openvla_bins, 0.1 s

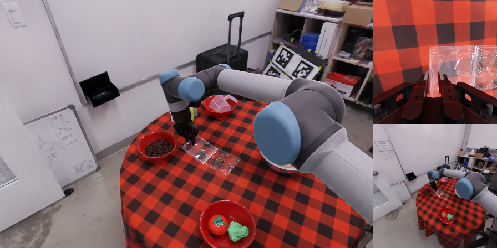R 17 71 982, 28 86 42, 72 10 -68, 14. Camera 712, -4 -79 -62

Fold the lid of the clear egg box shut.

129 127 126 132 125 132 1
